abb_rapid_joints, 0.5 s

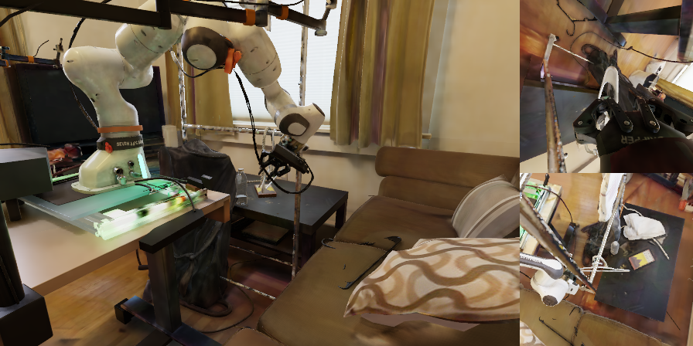R joints -87 66 50 -104 -24 120 -59, 448 -246 267, -5 62 -78, -49 66 56, 40. Camera -520 -850 596, 81 52 -27, 54 -84 0
MoveAbsJ [-86.9,65.8,49.7,-104.2,-23.6,119.6,-58.9], vmax, fine, tool0;
g_MoveTo 40.0;

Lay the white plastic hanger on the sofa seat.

MoveAbsJ [-86.2,67.2,49.3,-103.8,-24.6,121.3,-58.6], vmax, fine, tool0;
g_MoveTo 39.4;
